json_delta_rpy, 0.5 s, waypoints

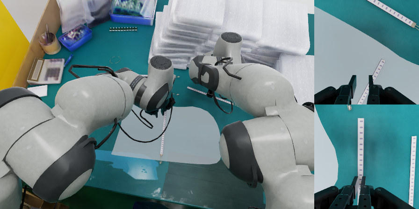R 657 -205 59, -1 0 -100, 96 -27 -1, 10. L 525 14 52, 0 0 -100, 48 -88 0, 26. Camera 73 -45 954, 48 7 -87, 15 -99 0

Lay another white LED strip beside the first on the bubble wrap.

{"right": {"position": {"x": -94.5, "y": 66.9, "z": -1.3}, "rotation": {"roll": -0.3, "pitch": -0.4, "yaw": -34.2}, "grip": 0.01}, "left": {"position": {"x": 78.2, "y": 36.2, "z": -0.5}, "rotation": {"roll": -0.3, "pitch": 0.1, "yaw": 32.6}}}
